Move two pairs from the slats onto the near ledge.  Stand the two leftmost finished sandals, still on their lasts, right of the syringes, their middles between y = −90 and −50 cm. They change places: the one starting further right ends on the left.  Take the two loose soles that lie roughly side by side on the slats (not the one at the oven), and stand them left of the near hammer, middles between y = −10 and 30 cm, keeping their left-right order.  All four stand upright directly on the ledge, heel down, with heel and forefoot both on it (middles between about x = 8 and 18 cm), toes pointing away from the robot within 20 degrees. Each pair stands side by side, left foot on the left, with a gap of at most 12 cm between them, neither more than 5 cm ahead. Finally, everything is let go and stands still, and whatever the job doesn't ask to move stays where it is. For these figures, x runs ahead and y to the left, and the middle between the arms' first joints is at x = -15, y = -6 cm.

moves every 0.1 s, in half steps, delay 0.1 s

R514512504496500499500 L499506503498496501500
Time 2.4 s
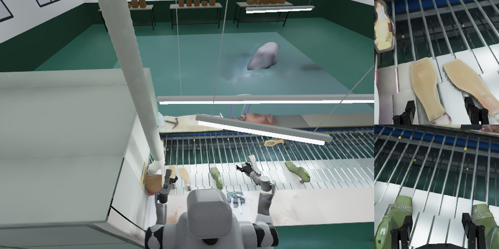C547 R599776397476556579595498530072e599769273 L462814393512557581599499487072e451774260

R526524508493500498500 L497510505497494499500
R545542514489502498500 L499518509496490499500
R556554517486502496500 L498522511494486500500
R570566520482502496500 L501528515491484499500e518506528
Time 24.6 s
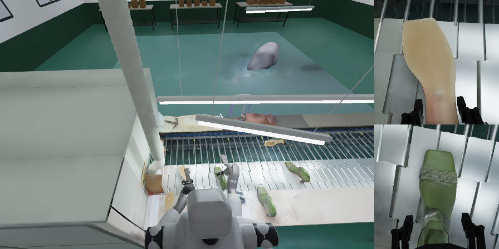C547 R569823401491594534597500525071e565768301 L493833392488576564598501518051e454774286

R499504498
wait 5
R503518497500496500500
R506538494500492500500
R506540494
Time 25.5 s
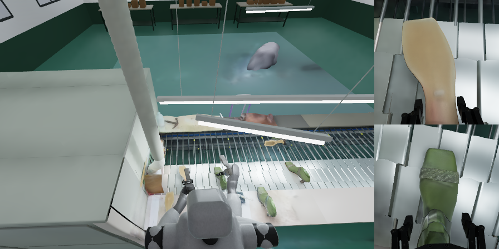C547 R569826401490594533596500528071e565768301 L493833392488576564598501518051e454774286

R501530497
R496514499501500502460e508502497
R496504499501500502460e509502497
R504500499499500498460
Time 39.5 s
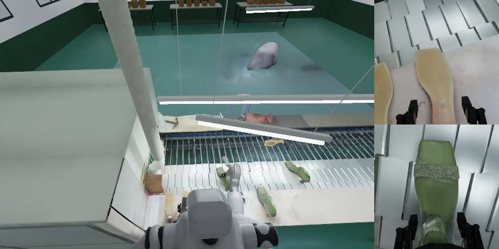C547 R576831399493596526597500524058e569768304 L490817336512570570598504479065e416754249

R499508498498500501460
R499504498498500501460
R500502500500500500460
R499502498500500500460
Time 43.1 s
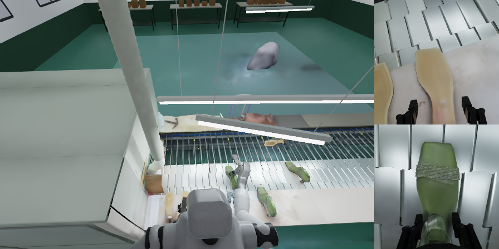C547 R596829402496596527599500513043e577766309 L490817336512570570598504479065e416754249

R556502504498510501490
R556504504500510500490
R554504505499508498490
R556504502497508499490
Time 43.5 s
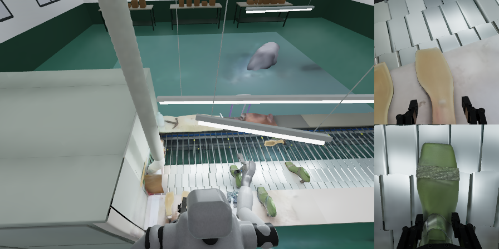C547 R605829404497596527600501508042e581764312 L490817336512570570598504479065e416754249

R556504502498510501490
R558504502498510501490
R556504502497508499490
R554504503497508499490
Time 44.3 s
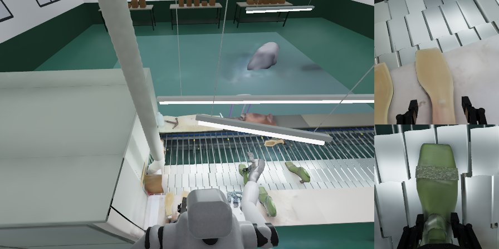C547 R625828407501596527600500498040e587757320 L490817336512570570598504479065e416754249

R516506499
R518506498498504501490
R520506495
R513506495
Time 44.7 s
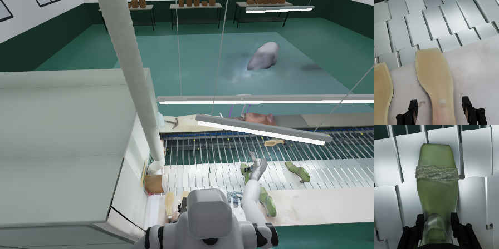C547 R628828408501596527600501495039e588755322 L490817336512570570598504479065e416754249

R513506495
R513506495500504500490e493492511
R515506495e491492511
R504506499
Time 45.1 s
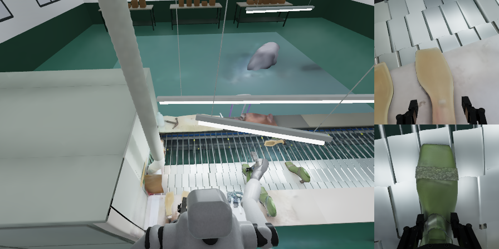C547 R632828408502596527600500494039e589754324 L490817336512570570598504479065e416754249

R502506499
R501506497
R501506496
R500508494
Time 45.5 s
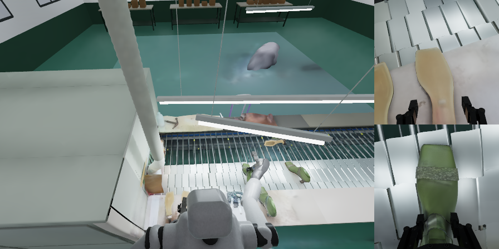C547 R633828408501596527600500493039e589752325 L490817336512570570598504479065e416754249

R500508494
R498506494
R498506494
R499506496
R499506496
R499506496
R499506496
R499506496
R498506494
R498506494
R499506496
R499506496497502499534
R498506494497502499534
R497504497498500501529
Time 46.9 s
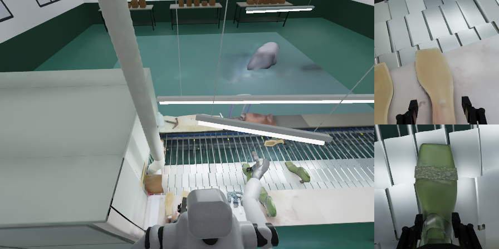C547 R633829408502596527600500492053e589752325 L490817336512570570598504479065e416754249

R494498502501498502509
R499498503
hold
hold
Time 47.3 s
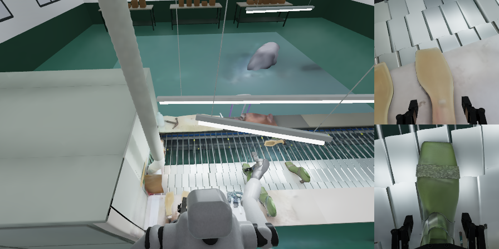C547 R633829408501596527600501493071e589753324 L490817336512570570598504479065e416754249

R497498492506500500500
R497498486513500500500
R494506481513500500500
R495506480510500499500
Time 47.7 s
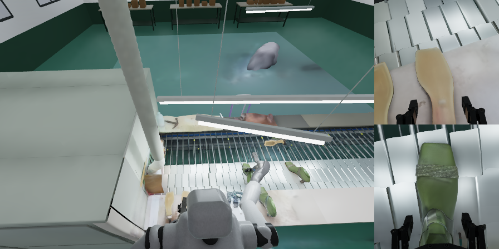C547 R633828406502595532600500493071e587757321 L490817336512570570598504479065e416754249

R495504485510500499500
R494502487511500501500
R495504485511500501500
R495504487511500501500
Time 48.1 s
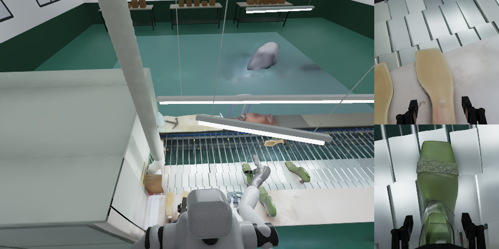C547 R632829404503592539600500493071e583761315 L490817336512570570598504479065e416754249

R497504491
R498502494
hold
hold
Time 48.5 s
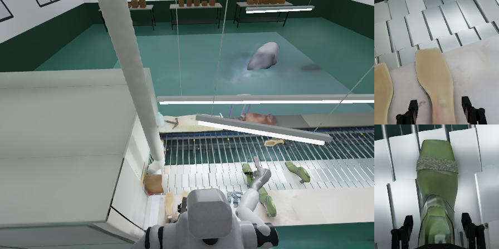C547 R632829402503590543600500493071e581763312 L490817336512570570598504479065e416754249

R496502501
R496502501
hold
R498508501
R499514503
R499512503498500501494
R499508503500500500494
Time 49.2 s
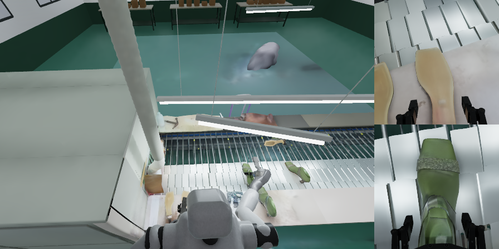C547 R632831402502590543600501493070e581763312 L490817336512570570598504479065e416754249

R503504501500500500460
R502502499500500500460
R500500500500500500460
R500500500500500500460
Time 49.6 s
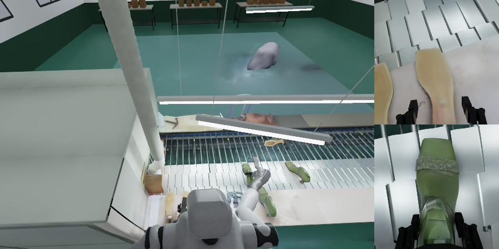C547 R632831403503590543600500493052e581763313 L490817336512570570598504479065e416754249

R500500500500500500460
R500500500500500500460
R500498500
R500494500
R500490500
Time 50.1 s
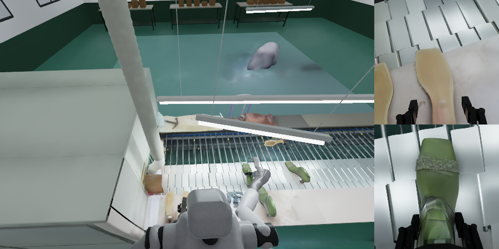C547 R632831403503590543600500493052e581763312 L490817336512570570598504479065e416754249

R501488502
R501484504e510502492
R504482505e513502494
R510484505
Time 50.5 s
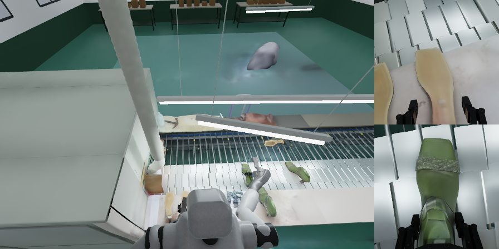C547 R630831402501591542600502493052e581764311 L490817336512570570598504479065e416754249

R513486506
R509488508
R509488508
R508488506
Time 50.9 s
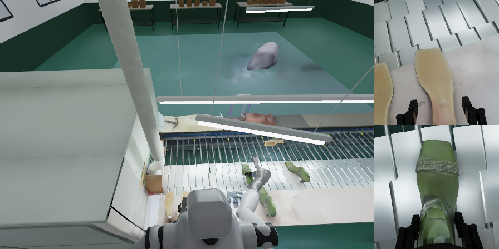C547 R631830402502591542600501493052e582764311 L490817336512570570598504479065e416754249

R506492504
R503496501
hold
hold
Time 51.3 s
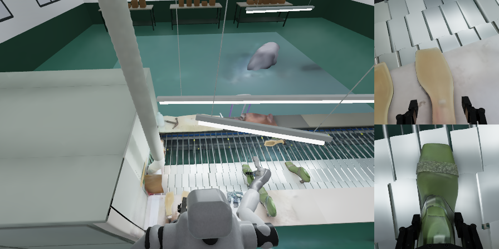C547 R632829402503590542600500493050e582764311 L490817336512570570598504479065e416754249

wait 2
R499498503
R499496504
R500494506
R501492508
R499492511
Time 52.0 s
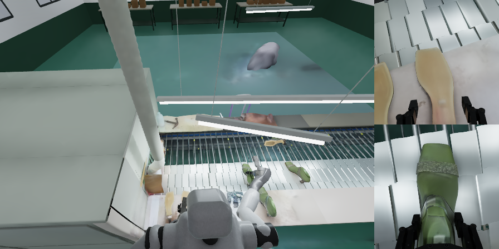C547 R632828403503590543600500493050e582763312 L490817336512570570598504479065e416754249

R498490511
R499492509
R500496506
hold
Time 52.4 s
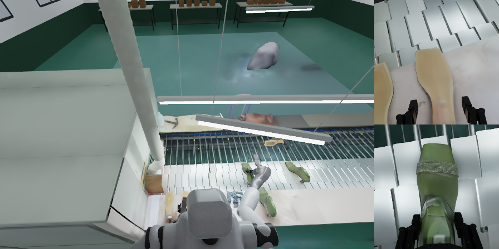C547 R632826405503590543600500493050e583763313 L490817336512570570598504479065e416754249

hold
hold
hold
hold
